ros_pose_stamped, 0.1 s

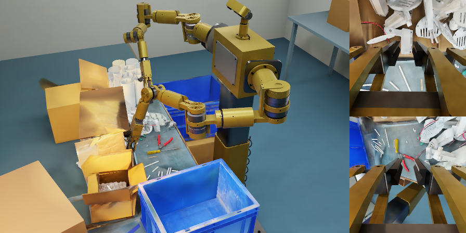R 376 -208 200, 6 57 -82, 1 -82 -57, 23. L 583 72 91, 28 -11 -95, -17 -98 6, 26. Camera 862 1537 1330, -28 -78 -56, -94 34 0
right_pose: {position: {x: 0.3760, y: -0.2081, z: 0.2001}, orientation: {x: -0.954, y: 0.002, z: -0.029, w: 0.298}}
right_gripper: {position: 0.0229}
left_pose: {position: {x: 0.5832, y: 0.0720, z: 0.0906}, orientation: {x: 0.985, y: -0.080, z: 0.145, w: 0.042}}
left_gripper: {position: 0.0255}

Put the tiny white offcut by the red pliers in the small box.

right_pose: {position: {x: 0.3761, y: -0.2082, z: 0.2001}, orientation: {x: -0.954, y: 0.003, z: -0.029, w: 0.298}}
right_gripper: {position: 0.0240}
left_pose: {position: {x: 0.5815, y: 0.0703, z: 0.0904}, orientation: {x: 0.985, y: -0.086, z: 0.144, w: 0.043}}
